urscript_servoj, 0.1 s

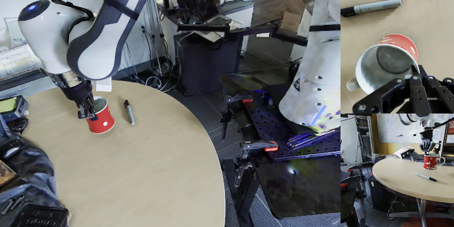R joints -11 37 10 -101 -19 138 4, 667 -48 111, 2 -11 -99, -9 99 -12, 5. Camera 420 452 576, 1 -71 -71, -99 9 -10
servoj([-0.1998, 0.6541, 0.1709, -1.7587, -0.3359, 2.4022, 0.0692])
rq_move(241)

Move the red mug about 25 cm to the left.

servoj([-0.1104, 0.7023, 0.1200, -1.6599, -0.2958, 2.3055, 0.3318])
rq_move(255)
